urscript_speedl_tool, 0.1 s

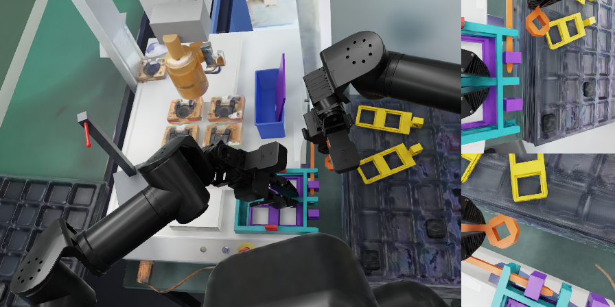R 63 925 509, 7 99 11, -97 9 -21, 8. L -34 929 391, 59 80 -5, -11 2 -99, 11. Camera 967, -15 86 48, 98 18 0

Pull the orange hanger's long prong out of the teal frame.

speedl(in_tool([-0.005, -0.001, 0.000, 0.00, 0.00, 0.00]), a=5) # right
rq_move(255) # right
speedl(in_tool([0.000, 0.000, 0.000, 0.00, 0.00, 0.00]), a=5) # left
rq_move(255) # left
